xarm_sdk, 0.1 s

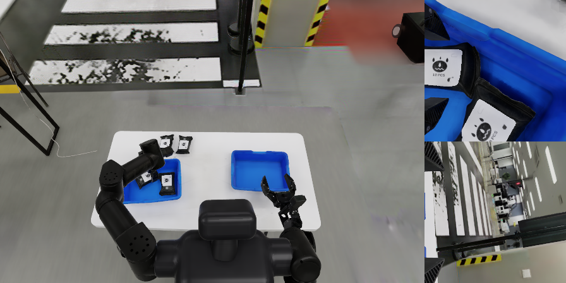R 403 -261 257, 99 17 0, 17 -97 -18, 104. L 501 368 50, 3 19 -98, -84 -52 -13, 76. Camera -121 27 1334, 55 0 -84, -1 -100 0
right.set_servo_cartesian([402.6, -261.4, 256.7, -90.7, -79.8, -79.4])
right.set_gripper_position(850)
left.set_servo_cartesian([500.7, 368.2, 49.9, -172.6, 8.6, -57.0])
left.set_gripper_position(619)

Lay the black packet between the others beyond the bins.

left.set_servo_cartesian([498.7, 371.7, 29.1, -172.7, 8.7, -56.8])
left.set_gripper_position(617)
